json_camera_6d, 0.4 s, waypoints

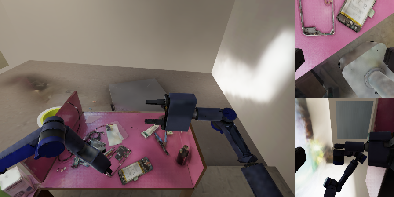R 4 49 496, -100 -3 -2, -4 80 60, 82. L -186 277 572, 27 72 64, 84 16 -52, 82. Base. Camera 710, 3 -81 -59
{"right": {"position": [0.004, 0.049, 0.496], "rotation": [0.005, -0.595, 0.804, -0.037, 0.803, 0.595], "gripper": 0.082}, "left": {"position": [-0.186, 0.277, 0.572], "rotation": [0.480, -0.676, 0.558, 0.836, 0.161, -0.524], "gripper": 0.082}, "base": [0.000, 0.000, 0.000]}

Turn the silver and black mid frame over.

{"right": {"position": [0.004, 0.049, 0.496], "rotation": [0.006, -0.596, 0.803, -0.037, 0.802, 0.596], "gripper": 0.082}, "left": {"position": [-0.186, 0.278, 0.572], "rotation": [0.479, -0.678, 0.558, 0.837, 0.160, -0.524], "gripper": 0.082}, "base": [0.019, -0.001, 0.000]}
